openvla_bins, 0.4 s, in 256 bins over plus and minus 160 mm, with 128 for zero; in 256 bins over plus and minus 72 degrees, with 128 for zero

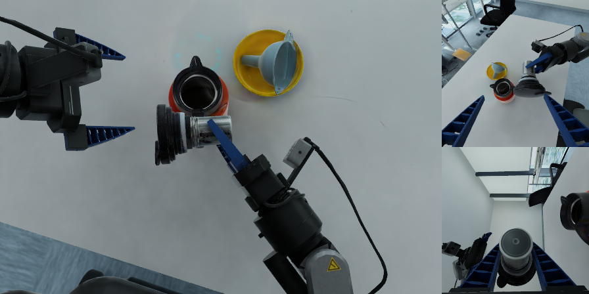R -13 -28 840, -60 -80 5, -5 9 99, 47. L -142 -76 734, 77 -1 64, 16 97 -17, 101. Camera 1104, 0 -20 -98

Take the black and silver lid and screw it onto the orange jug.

166 115 131 100 85 130 75 175 130 132 127 126 141 255
